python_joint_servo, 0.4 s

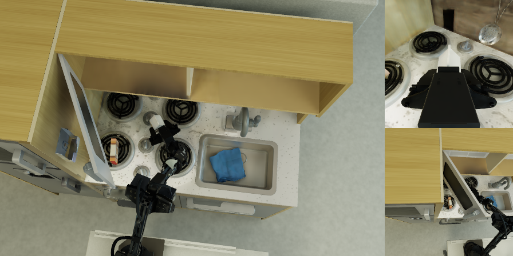R joints -14 34 23 107 47 -144, 411 3 64, 68 53 -50, 61 -79 -2, 39. Camera 53 -149 1249, 30 4 -95, 14 -99 0
arm.servo_j([-0.245, 0.586, 0.409, 1.864, 0.818, -2.507])
arm.gripper.move(0.039)

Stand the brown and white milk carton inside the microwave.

arm.servo_j([-0.249, 0.427, 0.444, 1.738, 0.795, -2.335])
arm.gripper.move(0.000)
